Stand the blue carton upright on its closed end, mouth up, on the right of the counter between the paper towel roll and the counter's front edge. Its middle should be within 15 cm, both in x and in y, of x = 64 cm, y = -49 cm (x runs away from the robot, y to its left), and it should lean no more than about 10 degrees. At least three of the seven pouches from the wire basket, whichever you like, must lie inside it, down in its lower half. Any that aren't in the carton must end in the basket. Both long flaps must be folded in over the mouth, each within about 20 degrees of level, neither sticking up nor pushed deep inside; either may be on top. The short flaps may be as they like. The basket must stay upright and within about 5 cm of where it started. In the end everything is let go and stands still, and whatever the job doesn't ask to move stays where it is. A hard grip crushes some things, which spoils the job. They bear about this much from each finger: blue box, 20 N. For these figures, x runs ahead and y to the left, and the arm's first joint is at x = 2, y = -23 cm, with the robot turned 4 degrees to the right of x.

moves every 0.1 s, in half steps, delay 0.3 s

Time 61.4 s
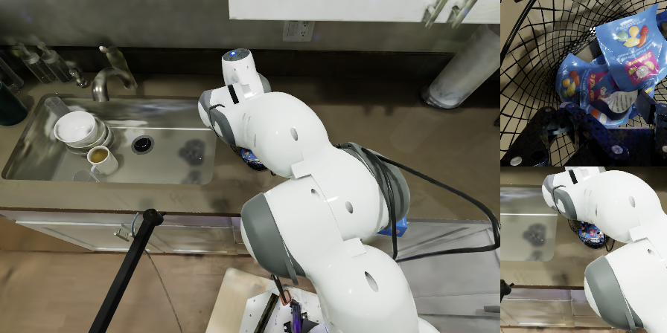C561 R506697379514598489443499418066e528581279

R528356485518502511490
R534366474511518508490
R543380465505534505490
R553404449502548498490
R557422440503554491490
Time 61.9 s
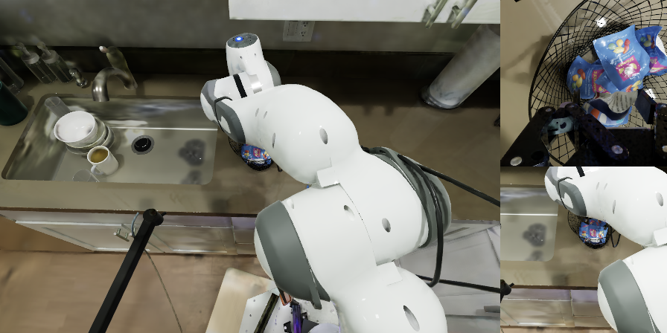C561 R509679379510599497443503418066e532573272

R564442429506554485490
R566456419509552480490
R550464431510538484490
R549466427512538484490
R555466424514538484490
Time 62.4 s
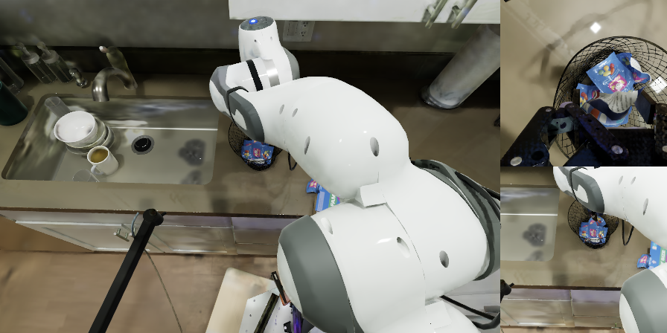C561 R518670371513599493423506436066e538566265

R549468436514534486490
R552468431514534486490
R555468426516538485490
R549470438516532487490
R550470431516534485490
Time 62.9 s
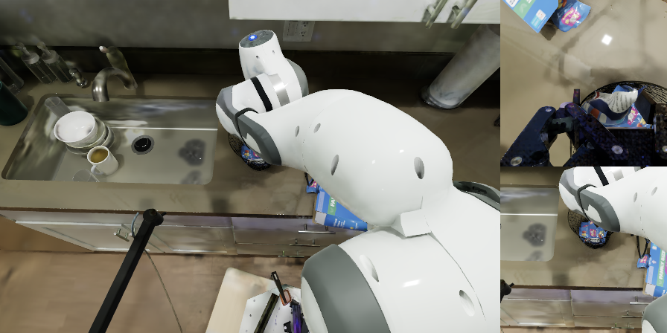C561 R528669358524597491411518457066e542561255

R553468427518536483490
R547470436516532487490
R548470434518532487490
R547472436518532487490
R545472436518530487490
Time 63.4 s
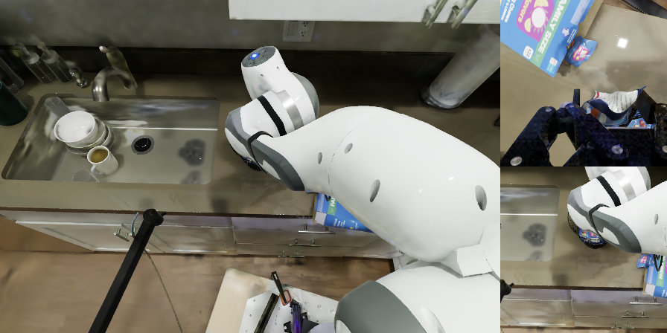C561 R537668347534594491408531478066e548557248

R531474453515522492490
R524474460515518494490
R521474464515516494490
R521476466515514494490
R518476471513512494490
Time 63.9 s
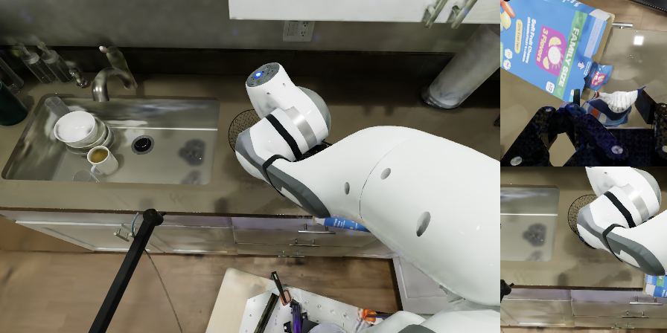C561 R544667338540591490408540494066e553555241

R516476473512512496490
R513476478512510496490
R513476480512510496490
R513476482512510496490
R514476484512508496490
